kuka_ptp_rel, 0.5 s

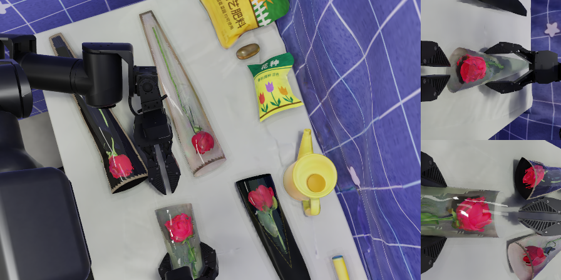R joints 34 -30 4 -146 28 31 82, 210 -100 26, 1 62 -78, 100 0 0, 72. L joints 20 35 -6 -136 -7 25 -78, 218 52 67, -8 -81 -58, -100 9 1, 12. Camera 281 -66 1106, 6 18 -98, 95 -31 0

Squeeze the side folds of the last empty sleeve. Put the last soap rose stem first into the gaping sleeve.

R: PTP_REL {A1 0.28, A2 0.01, A3 -0.37, A4 0.02, A5 -0.29, A6 -0.57, A7 -0.12}
R: GRIP(107.8)
L: PTP_REL {A1 0.40, A2 -0.03, A3 1.72, A4 -1.13, A5 1.14, A6 0.55, A7 -0.98}
L: GRIP(52.7)
